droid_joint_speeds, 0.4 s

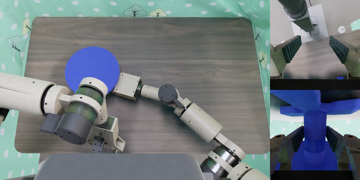R joints 149 -120 52 33 82 -25 -79, 440 143 50, 33 92 -23, -94 33 0, 42. L joints -24 110 -8 -82 -115 93 89, 161 78 168, -35 2 -94, 24 97 -7, 57. Camera 138 -14 901, 28 0 -96, 1 -100 0

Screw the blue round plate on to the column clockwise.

[0.11, -0.07, 0.17, -0.23, 0.15, -0.04, -0.28, 1.00, -0.05, -0.01, 0.05, -0.01, -0.05, -0.05, 0.03, 0.25]
